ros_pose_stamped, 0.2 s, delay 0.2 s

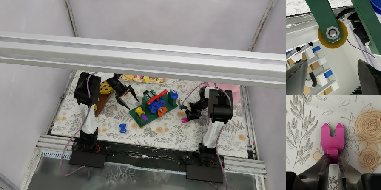R 247 -216 25, -11 60 -79, 98 20 1, 10. L 227 106 142, -27 -67 -70, 59 -68 43, 60. Camera -585 -59 1262, 62 8 -78, 13 -99 0
right_pose: {position: {x: 0.2466, y: -0.2164, z: 0.0247}, orientation: {x: -0.598, y: -0.734, z: -0.209, w: 0.247}}
right_gripper: {position: 0.0103}
left_pose: {position: {x: 0.2272, y: 0.1060, z: 0.1423}, orientation: {x: 0.886, y: 0.252, z: -0.238, w: 0.309}}
left_gripper: {position: 0.0596}

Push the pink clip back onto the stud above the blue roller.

right_pose: {position: {x: 0.2465, y: -0.2168, z: 0.0491}, orientation: {x: -0.598, y: -0.735, z: -0.206, w: 0.246}}
right_gripper: {position: 0.0000}
left_pose: {position: {x: 0.2272, y: 0.1061, z: 0.1423}, orientation: {x: 0.886, y: 0.252, z: -0.238, w: 0.309}}
left_gripper: {position: 0.0600}
